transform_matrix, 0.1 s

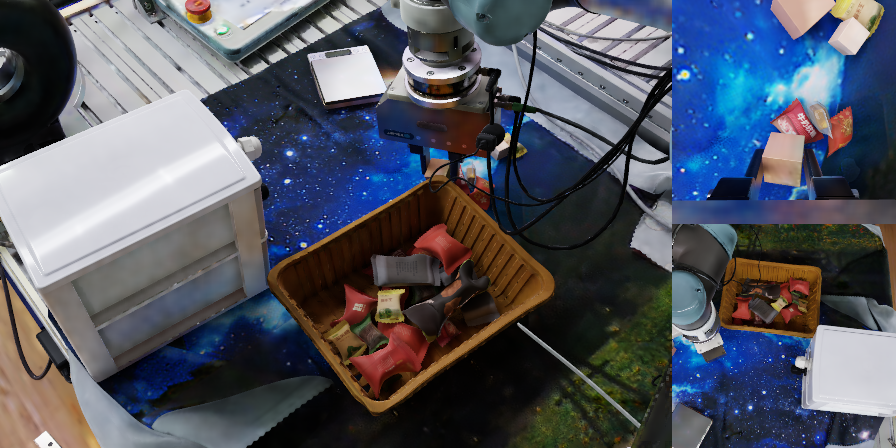R 499 -109 36, -14 -7 -99, -90 -41 15, 33. Camera 123 411 724, 46 -40 -79, -65 -76 1
matrix: 0.413 -0.900 -0.138 0.499 -0.911 -0.407 -0.070 -0.109 0.007 0.155 -0.988 0.036; gripper: 0.033

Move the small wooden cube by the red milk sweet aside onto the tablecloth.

matrix: 0.413 -0.900 -0.139 0.487 -0.911 -0.407 -0.072 -0.123 0.008 0.156 -0.988 0.070; gripper: 0.028
